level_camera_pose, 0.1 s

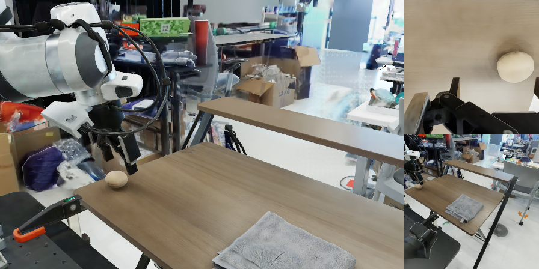R -180 336 704, 13 98 16, -72 -1 70, 89. Camera 400, 0 35 94, 100 0 0
R455584426513598516428499570089

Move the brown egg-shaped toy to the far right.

R452583429515598515430500572089
